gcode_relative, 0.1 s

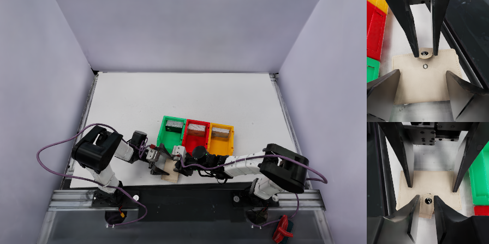R 129 45 62, 16 86 -48, 98 -20 -3, 19. L 143 74 39, -28 -95 -15, -96 29 -3, 69. Camera -169 17 957, 52 -1 -86, 0 -100 1

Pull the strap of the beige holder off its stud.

T1 G91 G1 X-0.7 Y-3.2 Z-2.7 A-0.6 B0.0 C-0.1 S7.8
T2 G91 G1 X0.0 Y0.0 Z0.0 A0.0 B0.0 C0.0 S69.5
